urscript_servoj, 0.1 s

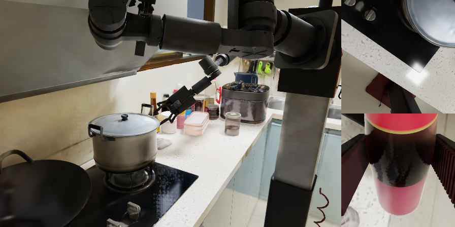R joints -9 95 4 -58 26 41 -1, 526 218 132, 58 56 -59, 58 22 78, 49. L joints 13 19 -92 -112 -120 143 -122, 290 546 481, 24 1 -97, 65 -74 15, 86. Camera -176 1043 529, 56 -77 -31, -81 -59 0
servoj([-0.1561, 1.6616, 0.0648, -1.0110, 0.4550, 0.7228, -0.0157]) # right
rq_move(110) # right
servoj([0.2354, 0.3299, -1.6139, -1.9622, -2.0900, 2.5026, -2.1249]) # left
rq_move(0) # left

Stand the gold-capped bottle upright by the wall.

servoj([-0.2029, 1.6734, 0.1663, -0.9325, 0.3932, 0.7071, 0.1994]) # right
rq_move(235) # right
